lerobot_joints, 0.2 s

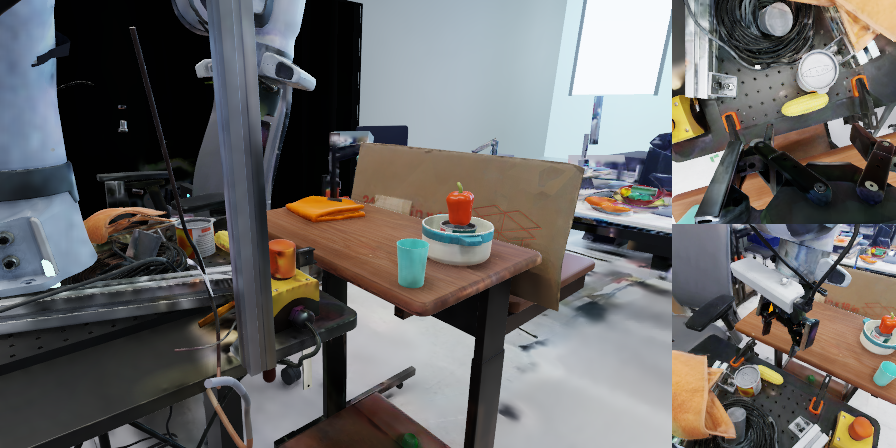R joints 10 -12 -12 -160 3 134 10, 304 12 137, -26 8 -96, 23 97 2, 87. Camera 17 -674 268, 56 78 -28, 81 -58 0
{"j1.pos": 10.4, "j2.pos": -11.6, "j3.pos": -11.6, "j4.pos": -160.3, "j5.pos": 2.5, "j6.pos": 134.1, "j7.pos": 10.2, "grip.pos": 99}

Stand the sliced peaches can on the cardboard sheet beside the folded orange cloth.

{"j1.pos": 11.5, "j2.pos": -16.8, "j3.pos": -9.2, "j4.pos": -166.6, "j5.pos": 4.7, "j6.pos": 135.5, "j7.pos": 17.5, "grip.pos": 99}
